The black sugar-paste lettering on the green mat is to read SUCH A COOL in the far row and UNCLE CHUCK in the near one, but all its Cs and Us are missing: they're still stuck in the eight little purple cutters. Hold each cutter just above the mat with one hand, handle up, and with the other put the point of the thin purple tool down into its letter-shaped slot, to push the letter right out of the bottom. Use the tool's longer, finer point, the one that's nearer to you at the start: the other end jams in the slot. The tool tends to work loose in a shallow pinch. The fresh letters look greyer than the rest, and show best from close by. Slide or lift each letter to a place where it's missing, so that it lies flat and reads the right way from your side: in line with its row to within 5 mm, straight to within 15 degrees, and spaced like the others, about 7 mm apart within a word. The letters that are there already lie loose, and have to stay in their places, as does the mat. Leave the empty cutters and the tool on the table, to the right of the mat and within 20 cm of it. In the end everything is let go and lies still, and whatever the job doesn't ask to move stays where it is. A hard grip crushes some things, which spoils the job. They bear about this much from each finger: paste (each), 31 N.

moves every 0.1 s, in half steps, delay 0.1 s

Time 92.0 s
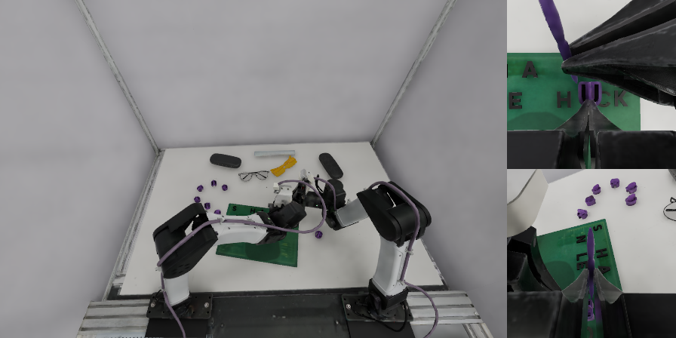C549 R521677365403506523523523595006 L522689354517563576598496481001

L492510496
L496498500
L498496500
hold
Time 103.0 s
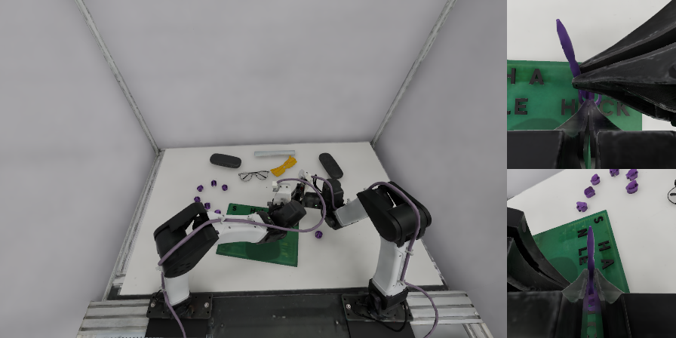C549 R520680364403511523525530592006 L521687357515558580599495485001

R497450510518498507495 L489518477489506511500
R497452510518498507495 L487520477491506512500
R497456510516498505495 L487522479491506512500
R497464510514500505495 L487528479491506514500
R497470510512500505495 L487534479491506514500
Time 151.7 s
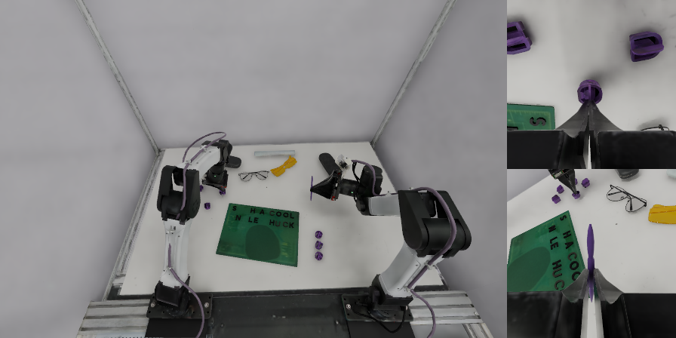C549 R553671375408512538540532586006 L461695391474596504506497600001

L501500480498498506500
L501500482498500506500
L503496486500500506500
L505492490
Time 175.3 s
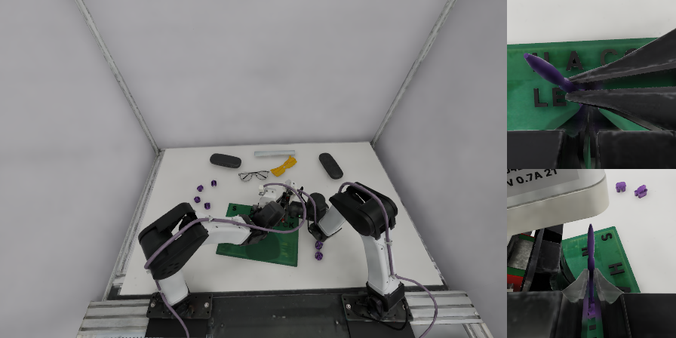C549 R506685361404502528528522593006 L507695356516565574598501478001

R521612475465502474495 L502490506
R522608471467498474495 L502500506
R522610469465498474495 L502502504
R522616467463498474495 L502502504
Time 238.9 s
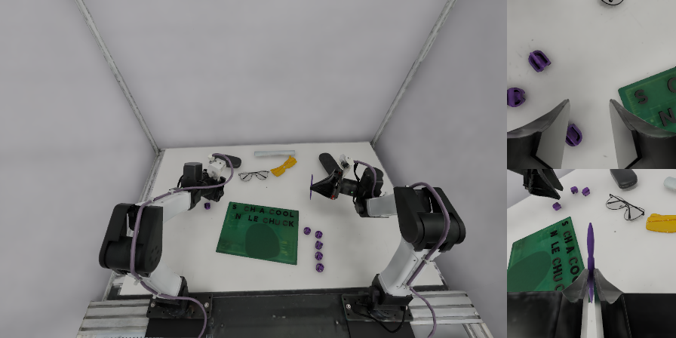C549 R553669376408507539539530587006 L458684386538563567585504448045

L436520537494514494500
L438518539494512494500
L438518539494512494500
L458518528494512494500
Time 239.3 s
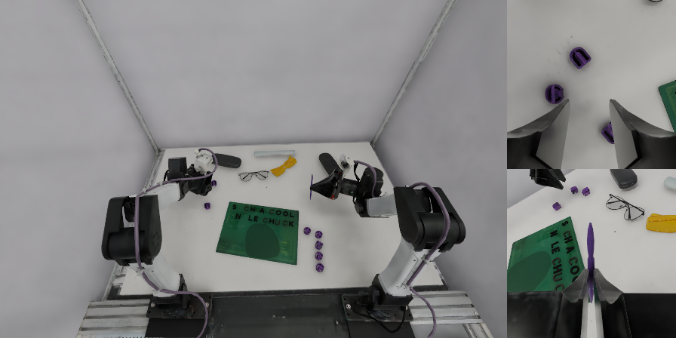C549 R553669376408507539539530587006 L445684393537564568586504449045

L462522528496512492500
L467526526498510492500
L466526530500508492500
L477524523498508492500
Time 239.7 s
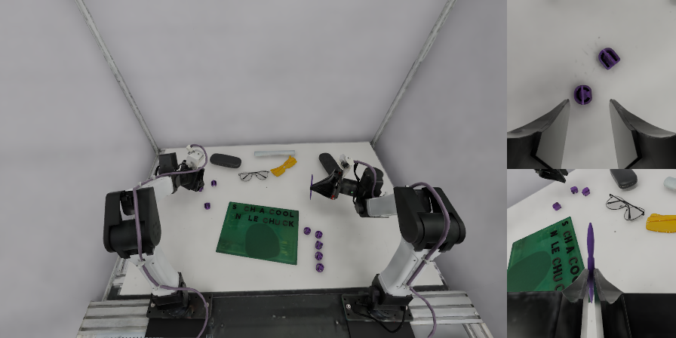C549 R553669376408507539539530587006 L436684398537563568586505449045

L493532514498510492500
L508538506498512492500
L512546503497510490500
L512546503499510490500
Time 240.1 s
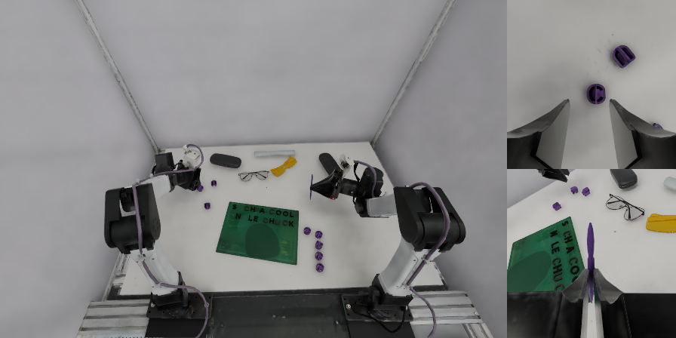C549 R553669376408507539539530587006 L433686399536564568586506449045

L512546501499508490500
L512546497497508490500
L513552491495508490500
L513558487493508490500
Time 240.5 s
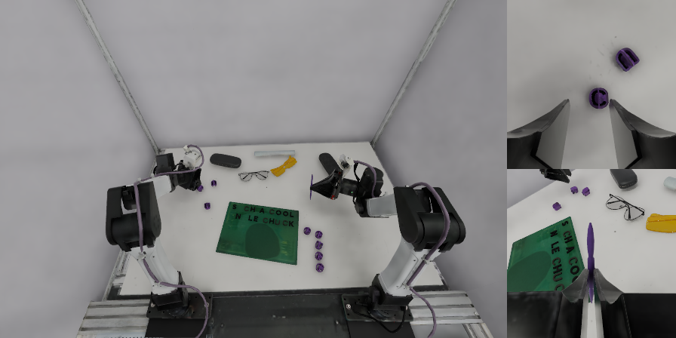C549 R553669376408507539539530587006 L433687401536563569586507449045

L515562483491508489500
L515556483491508489500
L513548485493508490500
L513542487493508490500
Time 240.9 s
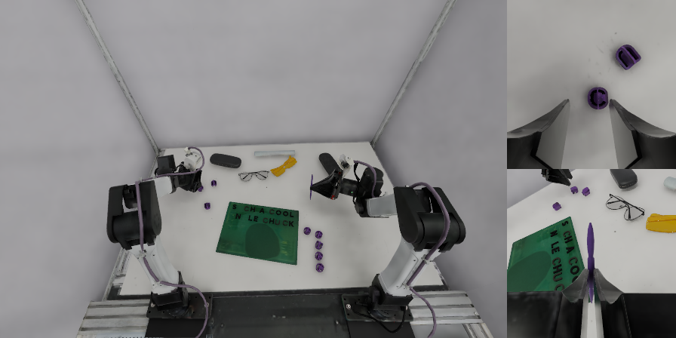C549 R553669376408507539539530587006 L433690400536563568586506449045

L513542487493508490500
L513542487493508490500
L513542487493508490500
L511538485492508492500
L509524488496506494500
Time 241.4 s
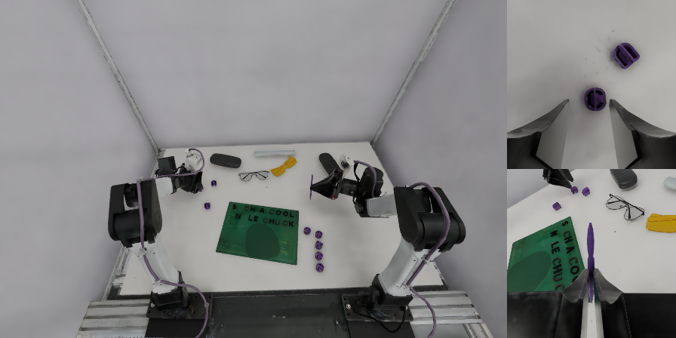C549 R553669376408507539539530587006 L434693400539564566585503448045

L506504496
L504494502
L502494504
L500496502
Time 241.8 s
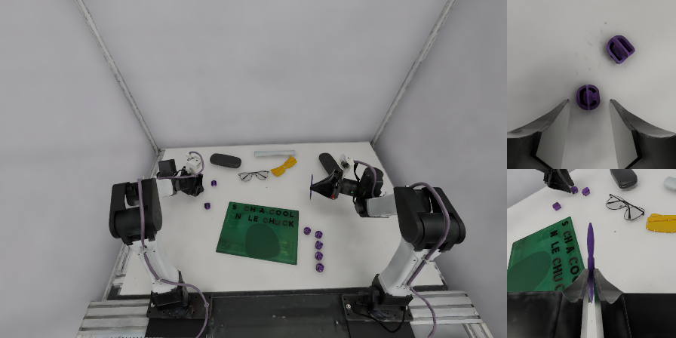C549 R553669376408507539539530587006 L435696399542564565584500446045

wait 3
L498500500498490500500
L496500502498480500500
L496500502498480500500
L492496504500482502500
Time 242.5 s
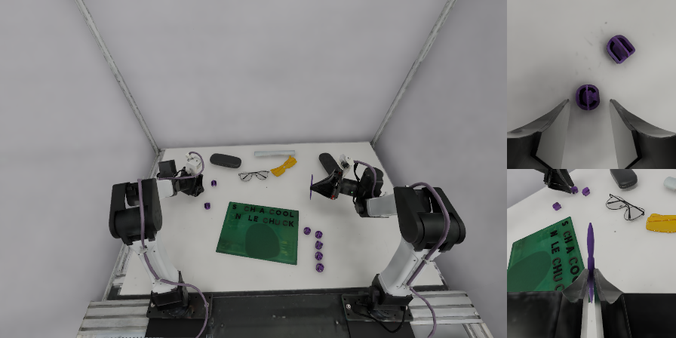C549 R553669376408507539539530587006 L435697398541564565585499448045

L496488508502488502500
L497486510504490502500
L500484508502492502500
L500486506502494502500
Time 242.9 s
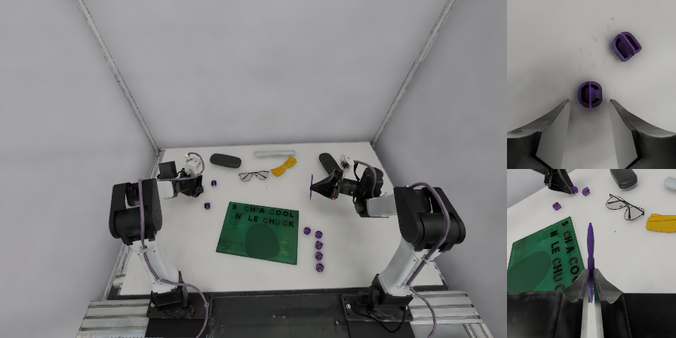C549 R553669376408507539539530587006 L434697398538564567587499451045

L502486506502496502500
L502486504
L502486504
L500490504
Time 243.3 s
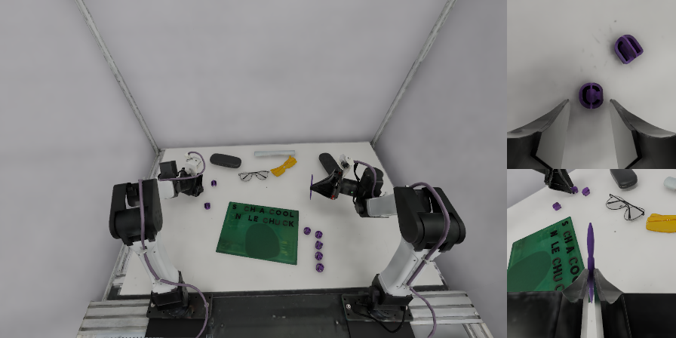C549 R553669376408507539539530587006 L434696398536564568588500453045

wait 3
L504502500
L506504500
L506504500
L504504500
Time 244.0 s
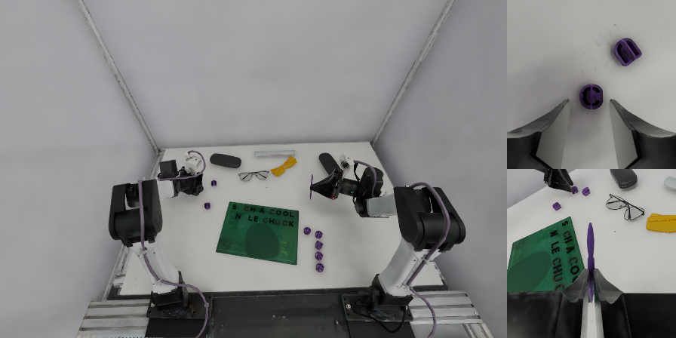C549 R553669376408507539539530587006 L434695399536564568588500453045

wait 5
L500504498
L500504500
L500504498
L500504498
L500504498
L500504498
L500506498
L500504498
L500506498
L500506498
L500504498
L500504498
L500504498
L500504498
L500504498
L500504498
L500504498
L500504498
L500504498
L500504498
hold
hold
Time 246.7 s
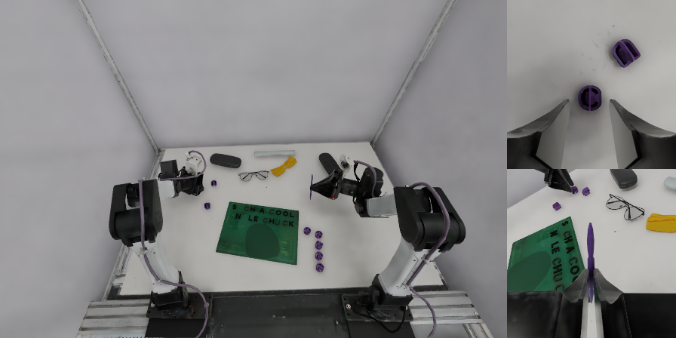C549 R553670376408507539539530587006 L435696399536564568588500453045

hold
hold
hold
L500500500500500500460
L500500500500500500460
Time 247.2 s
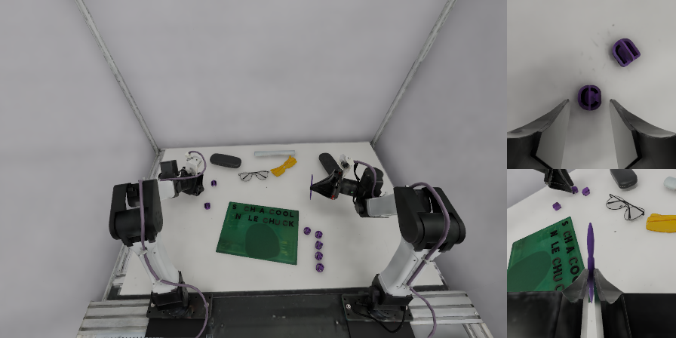C549 R553670376408507539539530587006 L435696399536564568588500453039

L500500500500500500467
hold
hold
hold
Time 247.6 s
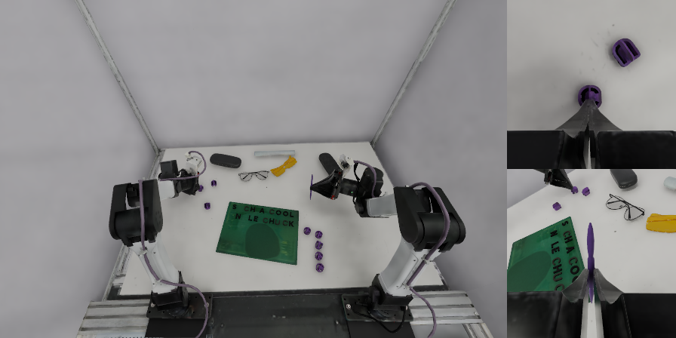C549 R553670376408507539539530587006 L435696399536564568588500453001

hold
L500484494496500500500
L503470486492500500500
L498442496496496500500
L492414506502492500500
L491414516506492502500
R474498507502502500495 L512414509512488503500
R445496515504506500495 L534424494512484503500
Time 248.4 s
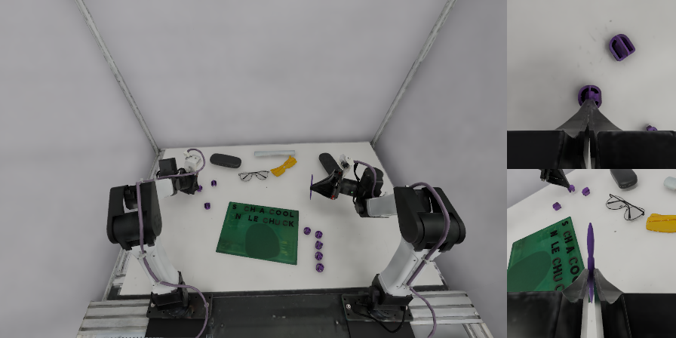C549 R553670377408507539539530587006 L434692397534566567590498456001

R419498514506504500495 L560440473508484500500
R405498513506500502495 L570458458506484500500
R413496515508500502495 L562468459506482500500
R417492520508500502495 L556472461508480500500
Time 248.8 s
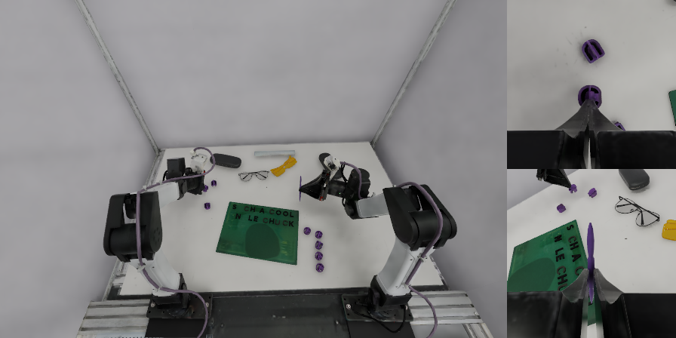C549 R541671376407507537537530588006 L444687391531567568591499459001

R415482524512500503495 L556470465510478501500
R415476525514500503495 L554466469512478499500
R411476523514500505495 L556464471512478499500
R411478523514500505495 L556466471512476499500
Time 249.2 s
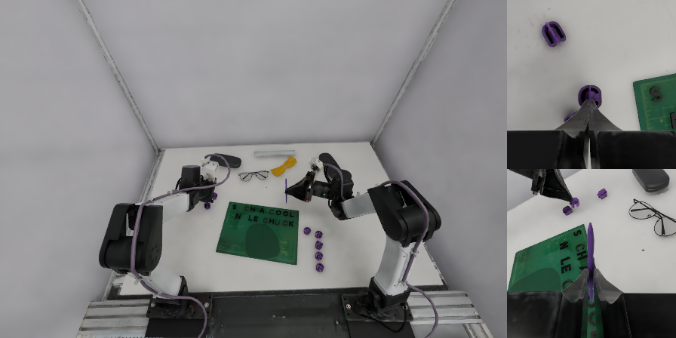C549 R527673375406507534534530589006 L455688382526568568594499465001

R413478523514500505495 L554468471512478499500
R409476523514500505495 L556470467512478499500
R409476523514498505495 L554470467510476499500
R411476521512498505495 L552470469510476499500
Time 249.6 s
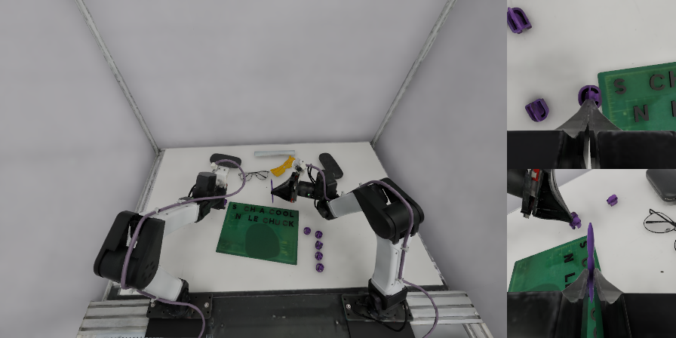C549 R514674376405506531531528591006 L466688375523568570595500469001

R409478519512498505495 L556470469510478497500
R409480517512498505495 L556476463510480497500
R407480517512498505495 L556480461508482496500
R415482514512498507495 L554482465508486496500
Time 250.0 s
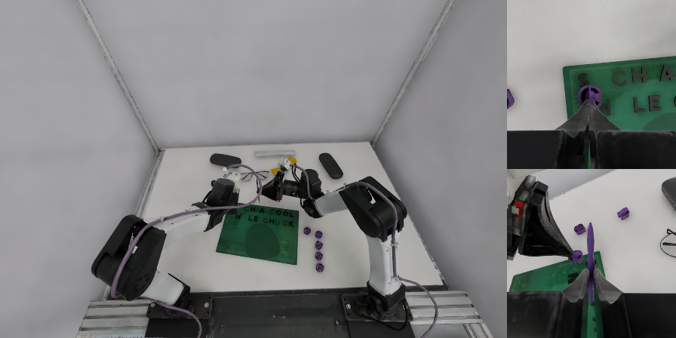C549 R500673376404504527527526593006 L478687368520566572596500473001

R427482510512498507495 L547480474508488496500
R441480511512500507495 L537482482508490496500
R459476512512502507495 L520484493508490498500
R472480507510502507495 L504496500506490500500
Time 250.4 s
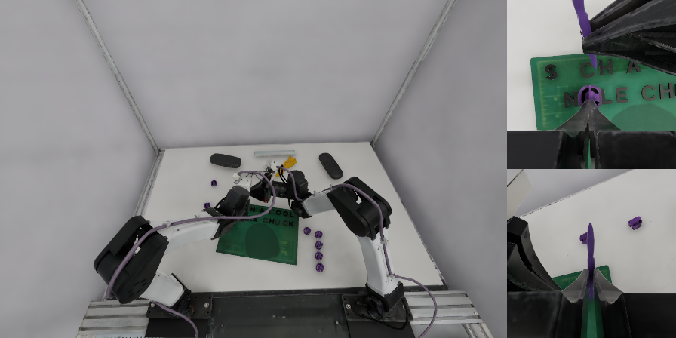C549 R490675376403503524524525594006 L487686363521564574596499474001

R482488501510502505495 L494506506504490500500
R486494497510502505495 L492514508504492500500
R488492495510502505495 L494514506504494500500
R488494493510502505495 L494510508504494500500
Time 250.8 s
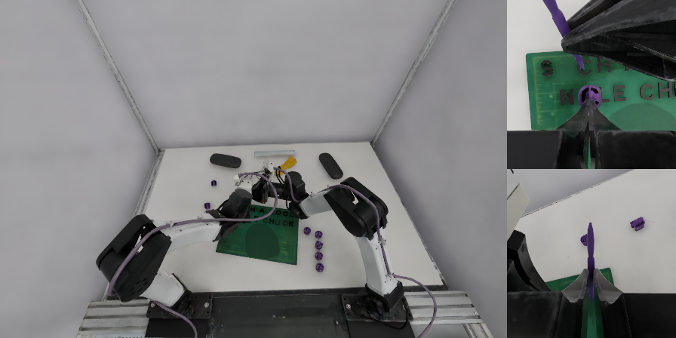C549 R488676375403503524524524594006 L487688362519565574597499475001

R492498492508502502495 L495504510506494500500
R495504490506500502495 L495504510506496500500
R495508488 L494506508506496500500
R495506490 L496504508504496500500
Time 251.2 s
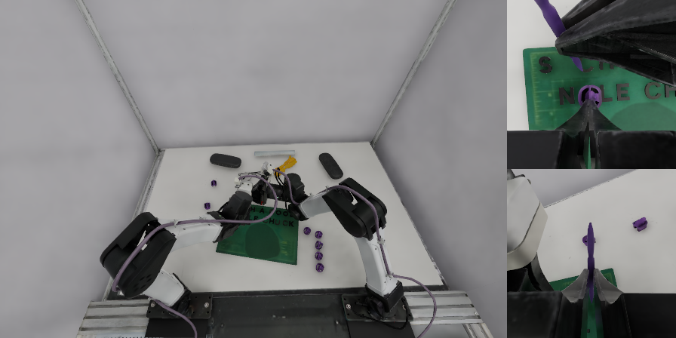C549 R487676374403503524524524594006 L487691361519566573597499476001

R494502492506500502495 L495498510506496500500
R494496496506500502495 L497492512506496500500
R494492498508502502495 L497490512506496500500
R496492500508502502495 L497490510506496500500
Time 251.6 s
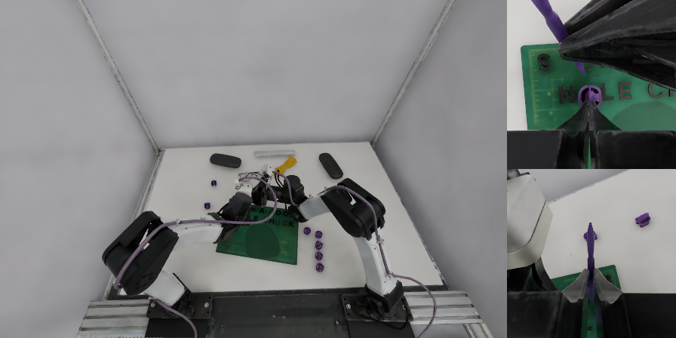C549 R487678373403503524524524594006 L487693361519566573597500476001

R496492500508502502495 L497490510506496500500
R496492500506500502495 L497490510506496500500
R498494500 L498492508
L500494506
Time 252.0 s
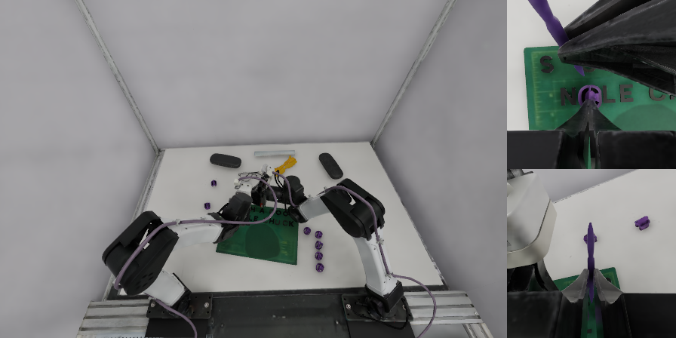C549 R486677373403502525524523594006 L486692362517565574597500477001

L500496502
hold
hold
hold
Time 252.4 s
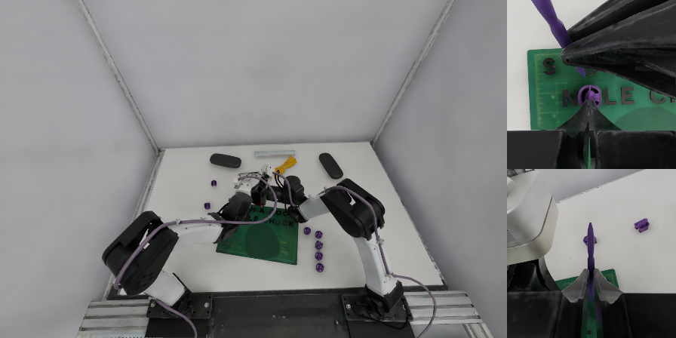C549 R486677373403501525524522595006 L486692362517564575598501478001

R497506490502500502495 L502508498
R495510482502500504495 L502516498
R495510480 L500518498
R495510480502500504495 L498518496
R495502486504502506495 L498512496
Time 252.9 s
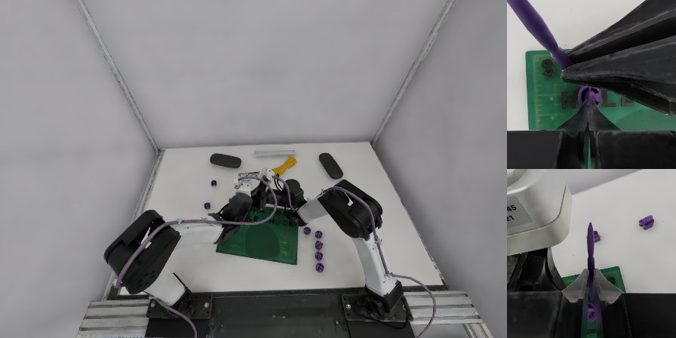C549 R486679370403501524524521595006 L486693362517563575598500478001

R497500488504502506495 L500506498
R497500488502502506495 L500506498
R498504492 L498506496
R500508496498502502495 L498506496
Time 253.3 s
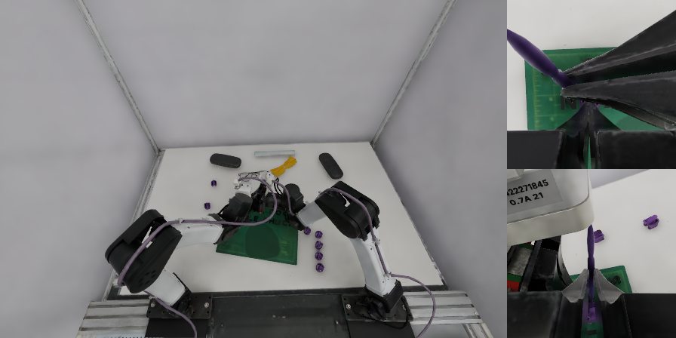C549 R485680368403498524524520595006 L486693363517563576598500478001

R500506500 L498504496
R500504500
hold
hold
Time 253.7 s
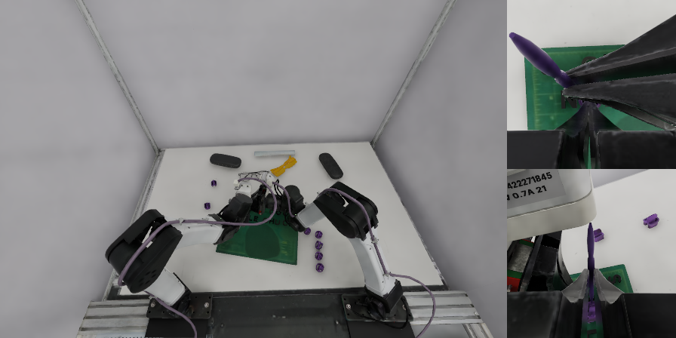C549 R485681368403498525524520595006 L486693362517564575598500478001

hold
R500506500
R502512500496500500495
R502518498
R502520498494500498495
R500520498
R500518500
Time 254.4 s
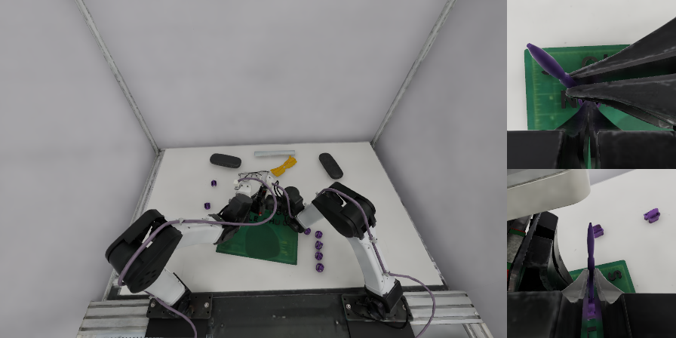C549 R485683368403499525524521595006 L486693362517564575598500478001

R500516500
R500518500
R500516500
R500516502
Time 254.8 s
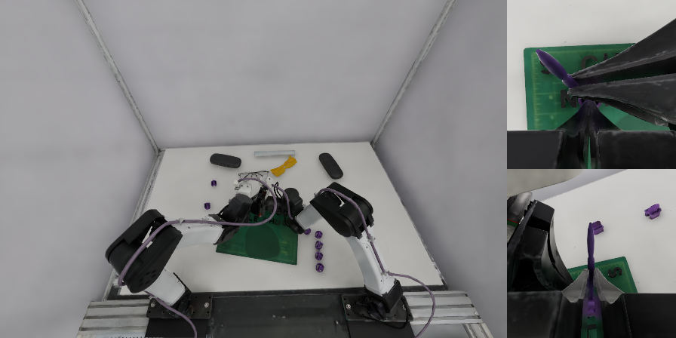C549 R485685367403499525524521595006 L486694362517564575597500478001

R502520500496500498495
R502524500494500496495
R504526500492500494495 L502498502
R504532498492500492495 L502498502
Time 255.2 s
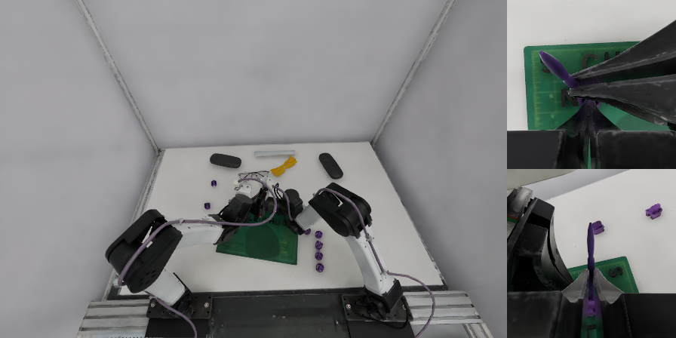C549 R485685367403498525524521595006 L486694362517564575597501478001

R506538498490500491495 L502498502
R506540496489500489495 L502498502
R508546496489500489495 L502498502
R508550494487500487495 L502496502
R508552494485500487495 L502496502
R510556493485500485495 L502496504
R511562491483500483495 L502496504
R511564491481500483495 L502496502
R513570489481500481495 L502496502
R513576489479500481495 L502496502
R515578487477500479495 L502496502
R515584487477500479495 L504492506502500498500
R515590485475500477495 L504488508504498496500
R517592485473500477495 L503486510
R517598483473500475495 L503486510
R519604481471500472495 L503486510
R519606481469500472495 L503486510
